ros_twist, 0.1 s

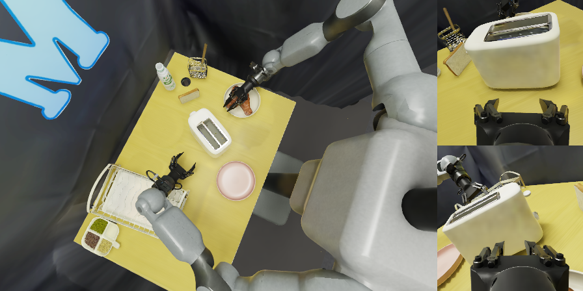R 460 -228 105, 38 86 -35, 76 -50 -42, 39. L 524 89 107, -7 -73 -68, -92 30 -24, 79. Camera 364 87 953, 6 -14 -99, -91 -41 0

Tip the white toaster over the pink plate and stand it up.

right_twist: {linear: {x: -0.015, y: 0.005, z: -0.004}, angular: {x: 0.02, y: 0.02, z: -0.01}}
right_gripper: {position: 0.040}
left_twist: {linear: {x: 0.014, y: -0.020, z: 0.005}, angular: {x: 0.00, y: 0.00, z: 0.00}}
left_gripper: {position: 0.080}
